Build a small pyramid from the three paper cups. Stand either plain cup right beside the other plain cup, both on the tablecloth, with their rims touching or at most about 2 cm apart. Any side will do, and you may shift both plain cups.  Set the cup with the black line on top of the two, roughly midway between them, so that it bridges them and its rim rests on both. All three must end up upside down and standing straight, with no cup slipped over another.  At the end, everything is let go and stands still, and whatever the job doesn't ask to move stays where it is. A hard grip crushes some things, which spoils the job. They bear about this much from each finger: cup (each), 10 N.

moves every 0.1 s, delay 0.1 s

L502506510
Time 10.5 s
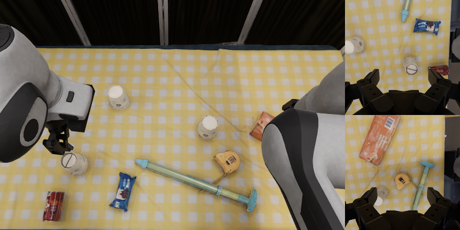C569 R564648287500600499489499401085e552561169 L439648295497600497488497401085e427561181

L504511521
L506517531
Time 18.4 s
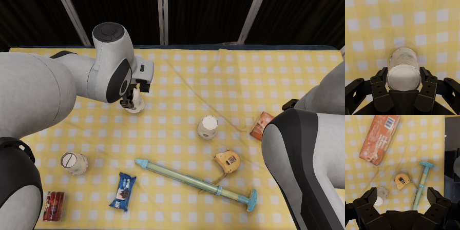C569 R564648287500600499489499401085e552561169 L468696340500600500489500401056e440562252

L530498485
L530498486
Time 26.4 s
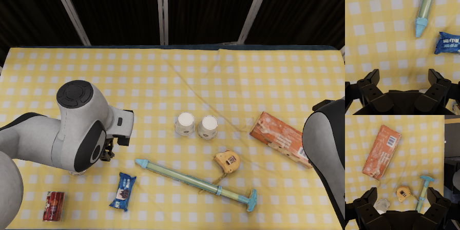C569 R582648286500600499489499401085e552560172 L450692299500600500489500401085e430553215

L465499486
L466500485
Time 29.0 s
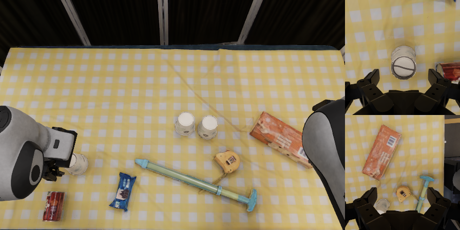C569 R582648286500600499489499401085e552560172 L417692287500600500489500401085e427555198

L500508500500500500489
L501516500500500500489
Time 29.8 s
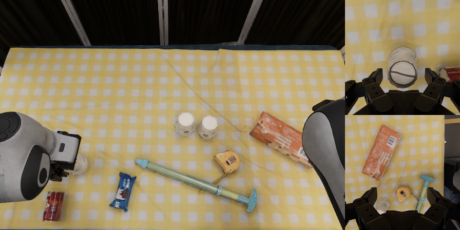C569 R582648286500600499489499401085e552560172 L417700287500600500489500401074e426553210

L500506501
L500503501500500500482
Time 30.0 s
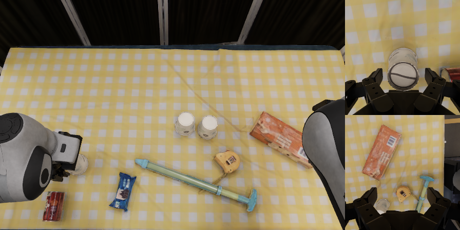C569 R582648286500600499489499401085e552560172 L417702287500600500489500401074e426553212

L500501501500500500482
L500500501501500500484
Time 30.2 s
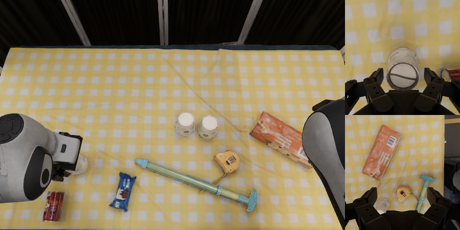C569 R582648286500600499489499401085e552560172 L417702287500600500489500401062e426553212

L501500501500500500493
hold
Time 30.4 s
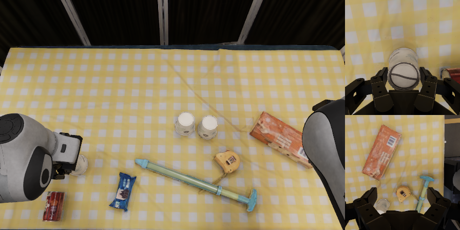C569 R582648286500600499489499401085e552560172 L417702287500600500489500401055e426553212

hold
hold
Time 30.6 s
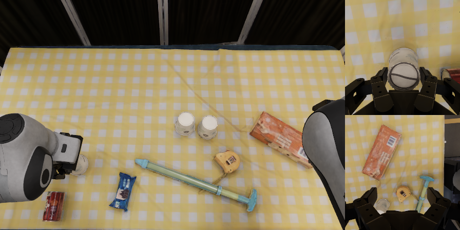C569 R582648286500600499489499401085e552560172 L417702287500600500489500401055e426553212

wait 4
L500504500
L500507500
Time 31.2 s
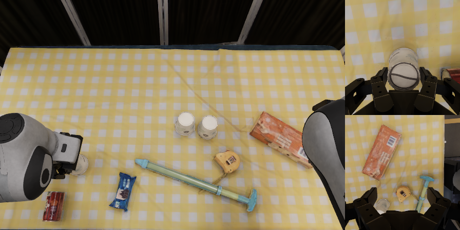C569 R582648286500600499489499401085e552560172 L417702287500600500489500401055e425553213

L500509500
L500507500
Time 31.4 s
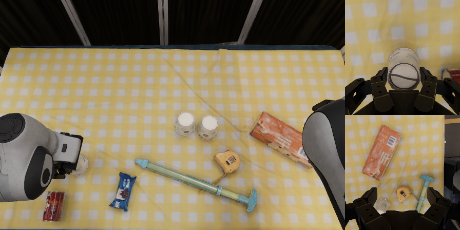C569 R582648286500600499489499401085e552560172 L417703287500600500489500401055e425553214

L500505500
L500504500
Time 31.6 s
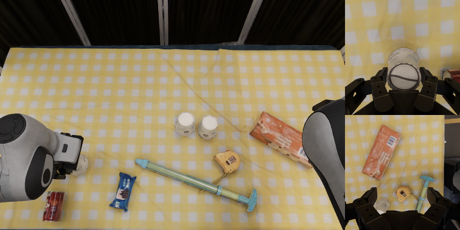C569 R582648286500600499489499401085e552560172 L417703287500600500489500401056e425553215

L500504500
L500503500
L500503500
L500503500
L500503500
L500503500
L500503500
L500503500
L500503500
L500503500
L502496501
L504489501
L514478505
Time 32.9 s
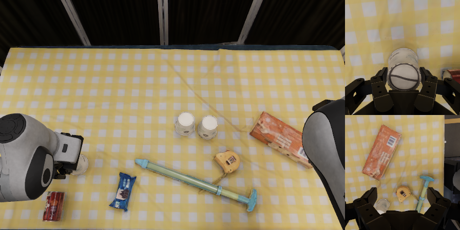C569 R582648286500600499489499401085e552560172 L418702287500600500489500401055e426553212

L522473506
L529477508
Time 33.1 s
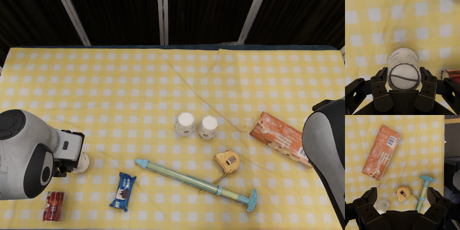C569 R582648286500600499489499401085e552560172 L422696289500600500488500401055e426554206

L530483509
L530486509
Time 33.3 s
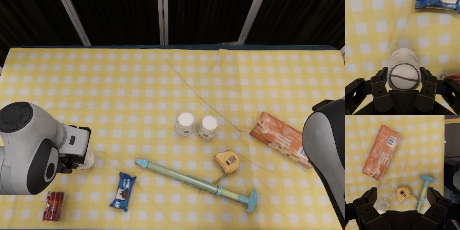C569 R582648286500600499489499401085e552560172 L428692291500600500488500401055e426554203

L531486509
L532487509
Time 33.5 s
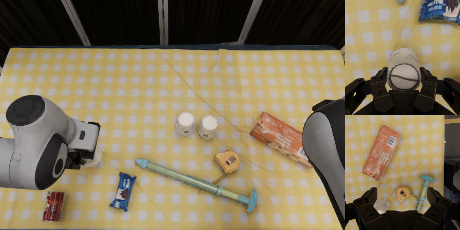C569 R582648286500600499489499401085e552560172 L435690293500600500489500401055e426554202

L532489509
L532491510
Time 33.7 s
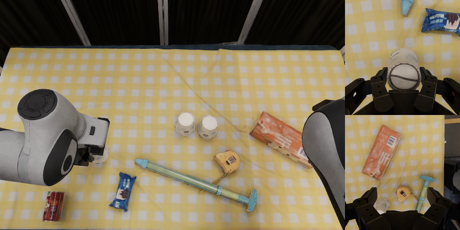C569 R582648286500600499489499401085e552560172 L442687295500600500488500401055e426554202

L531492511
L532493511
